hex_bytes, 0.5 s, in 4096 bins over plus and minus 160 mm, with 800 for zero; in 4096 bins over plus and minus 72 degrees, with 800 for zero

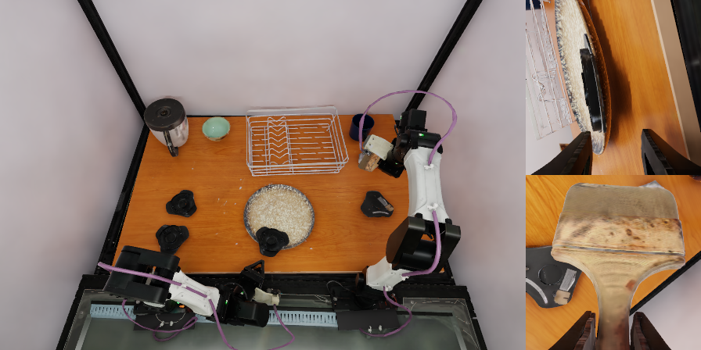R 377 747 516, 10 91 40, 53 -39 75, 18. L -30 925 244, 41 42 81, -22 91 -36, 29. Camera 967, -2 84 54, 100 2 0

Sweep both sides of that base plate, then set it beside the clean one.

800800800800800800FFF7FC7FB8038027FD807AFA
